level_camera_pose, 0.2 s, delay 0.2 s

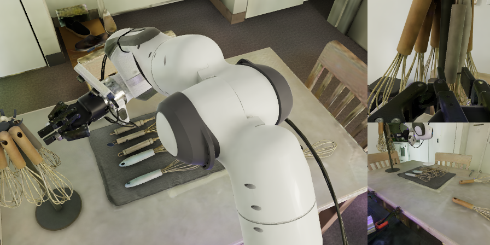R -343 648 486, -72 4 -69, -69 0 72, 26. Camera 958, 0 77 63, 100 0 0
R414662372428504431431500572026

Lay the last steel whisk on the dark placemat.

R410663368426505433433500574027
